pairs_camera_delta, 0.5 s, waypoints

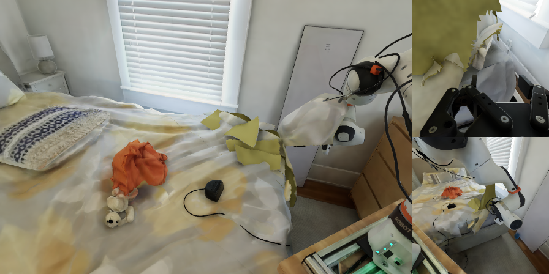R 466 10 1219, -82 4 58, 50 -47 73, 72. Camera 712, 4 -83 -56

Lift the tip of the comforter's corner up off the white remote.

position x=-12 y=+0 z=+9 rotation rx=+0.6 ry=-0.1 rz=+0.1 grip=+1
